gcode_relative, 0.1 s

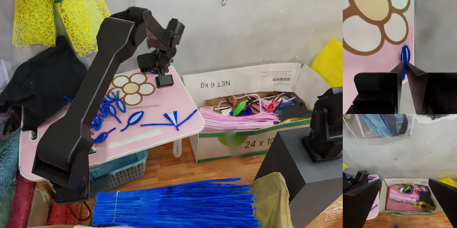R 353 -270 476, 77 1 -64, 2 -100 0, 86. L 524 41 53, 55 17 -82, 82 7 57, 4. Camera -276 112 712, 64 -10 -76, -17 -99 -1

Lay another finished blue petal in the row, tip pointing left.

T2 G91 G1 X1.5 Y-1.4 Z-6.8 A-0.5 B0.1 C0.7 S0.0
